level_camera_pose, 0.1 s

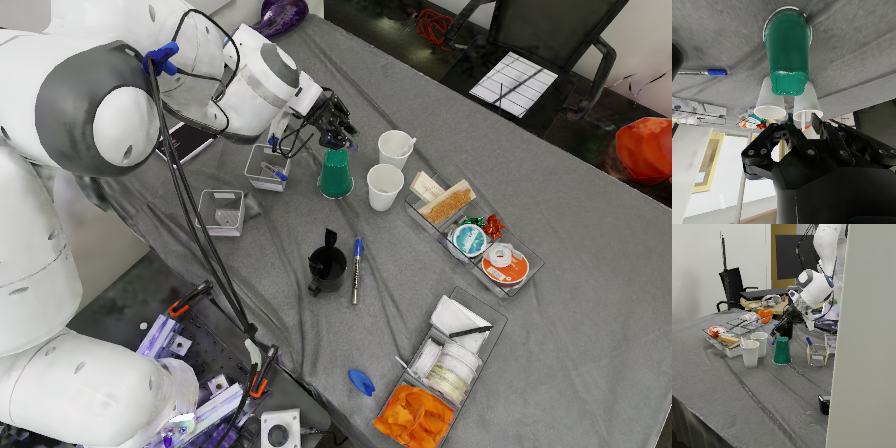R 40 732 598, 68 73 -9, 13 0 99, 35. Camera 894, 0 89 45, 100 0 0
R510683400568573491513500599035

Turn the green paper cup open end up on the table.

R504682396566575491513500599072
